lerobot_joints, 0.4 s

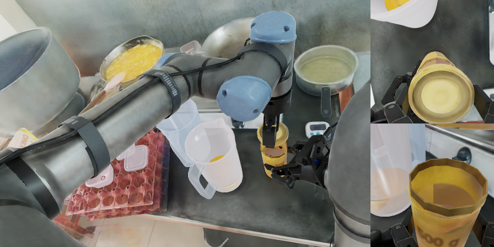R joints -36 -132 -143 71 95 -3, 398 61 78, 46 79 -41, 87 -50 0, 69. L joints -107 -90 -110 -72 94 -103, 403 59 191, -2 7 -100, 100 -8 -3, 76. Camera -2 0 778, 55 39 -74, 23 -92 -31
{"right_j1.pos": -36.0, "right_j2.pos": -132.2, "right_j3.pos": -143.3, "right_j4.pos": 71.2, "right_j5.pos": 95.4, "right_j6.pos": -3.4, "right_grip.pos": 78, "left_j1.pos": -107.2, "left_j2.pos": -90.2, "left_j3.pos": -110.4, "left_j4.pos": -72.1, "left_j5.pos": 93.7, "left_j6.pos": -103.4, "left_grip.pos": 86}

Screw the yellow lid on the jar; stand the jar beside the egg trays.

{"right_j1.pos": -36.0, "right_j2.pos": -132.2, "right_j3.pos": -143.3, "right_j4.pos": 71.2, "right_j5.pos": 95.4, "right_j6.pos": -3.4, "right_grip.pos": 63, "left_j1.pos": -106.7, "left_j2.pos": -92.4, "left_j3.pos": -114.4, "left_j4.pos": -65.9, "left_j5.pos": 93.6, "left_j6.pos": -103.4, "left_grip.pos": 69}
